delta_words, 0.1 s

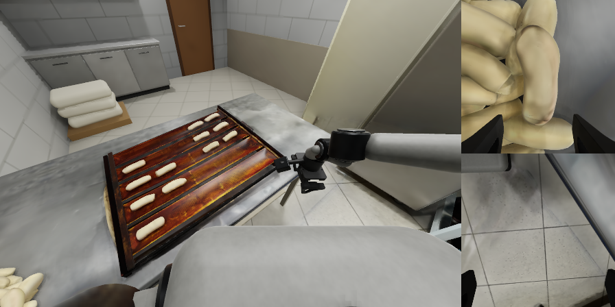R 250 446 297, 2 100 3, 1 -3 100, 89. L -523 469 -50, -8 97 23, 94 -1 34, 48. Base. Camera 568, 0 72 69, 100 0 0

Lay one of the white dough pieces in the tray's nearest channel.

R tipaway 0 L left 3 down 8 away 14 tipaway 3 tipleft 1 open 1 B500500501
